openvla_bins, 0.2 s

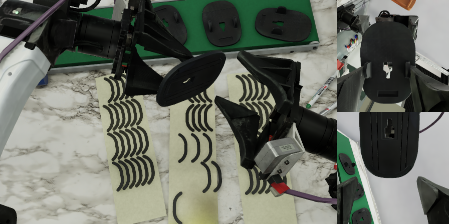R 98 -41 609, -93 -38 2, 26 -68 -69, 87. L 9 -62 592, 96 19 20, 28 -68 -68, 65. Camera 852, -9 -38 -92

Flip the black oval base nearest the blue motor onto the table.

128 128 128 128 128 128 255 129 128 128 128 128 128 146
